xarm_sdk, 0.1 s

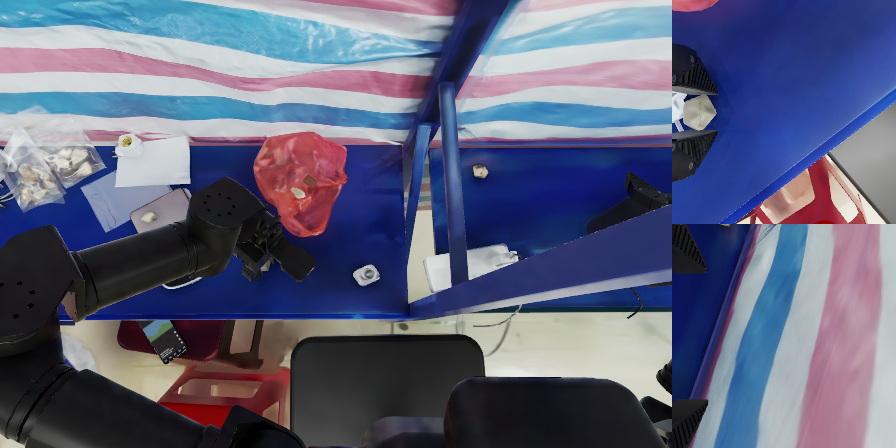R 484 -440 158, 75 32 -58, 38 -92 -2, 108. L 303 310 26, -11 9 -99, -76 63 14, 33. Camera 172 155 951, 23 0 -97, 0 -100 0
right.set_servo_cartesian([483.6, -440.1, 157.9, -178.0, -54.8, 20.9])
right.set_gripper_position(850)
left.set_servo_cartesian([302.8, 309.5, 25.7, 172.0, -0.1, -129.8])
left.set_gripper_position(262)

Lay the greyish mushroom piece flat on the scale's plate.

left.set_servo_cartesian([302.7, 308.9, 63.2, 172.1, -0.1, -130.2])
left.set_gripper_position(239)
